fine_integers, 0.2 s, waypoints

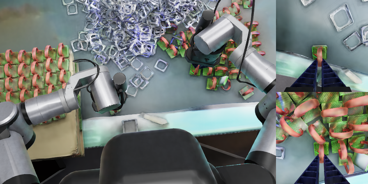R 402 -266 43, 0 0 -100, -32 -95 0, 12. L 284 70 43, 0 0 -100, 33 -94 0, 11. Camera 131 -7 1104, 18 -2 -98, -11 -99 0
40164,-26621,4289,31006,-5027,-4,1160,28422,6977,4253,30948,5244,-24,1130

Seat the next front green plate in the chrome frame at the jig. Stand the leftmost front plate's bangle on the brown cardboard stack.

40164,-26621,5789,30965,-4983,32,0,28422,6977,6253,31029,5160,100,0
